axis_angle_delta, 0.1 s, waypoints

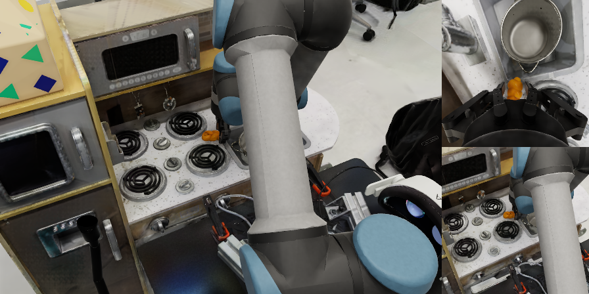R 684 -45 25, 14 1 -99, -96 26 -13, 48. Camera -175 344 923, 64 -29 -71, -41 -91 0

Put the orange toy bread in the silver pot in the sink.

position: 0.2 0.2 -0.1; rotation: -0.19 -0.47 0.86 0.8; gripper: 4.8
